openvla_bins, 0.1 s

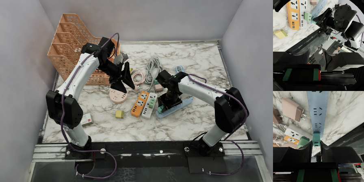R 143 91 953, 0 49 87, 46 77 -43, 27. L -37 -16 804, 73 47 51, 68 -37 -64, 51. Camera 948, 0 -50 -87

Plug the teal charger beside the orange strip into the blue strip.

128 129 130 128 128 128 0 128 128 128 128 128 128 148
